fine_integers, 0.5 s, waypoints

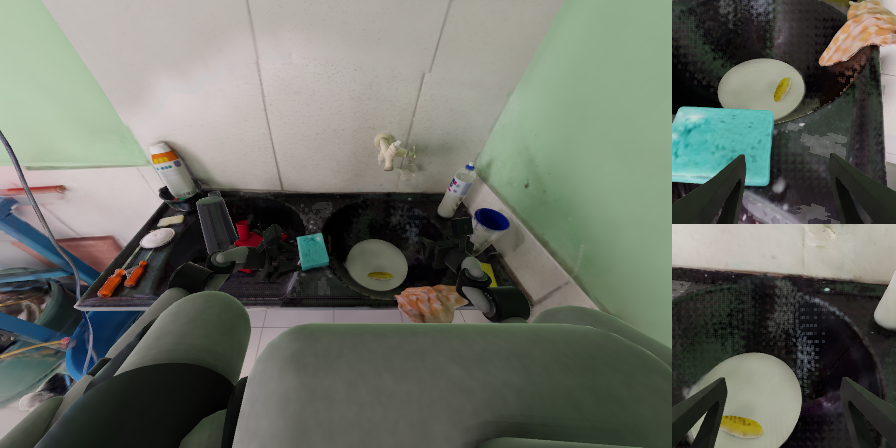R 461 -237 126, 92 18 -34, 19 -98 0, 78. L 401 167 102, 27 -84 -47, -95 -31 0, 56. Base. Camera 63 59 609, 69 -1 -73, 0 -100 1
46067,-23700,12638,-24694,-2362,-17342,7769,40077,16732,10249,18334,-13356,11097,5574,0,0,0

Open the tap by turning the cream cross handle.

46054,-23692,12612,-24572,-2432,-17461,7788,40086,16714,10263,18410,-13267,11076,5557,2535,-94,6
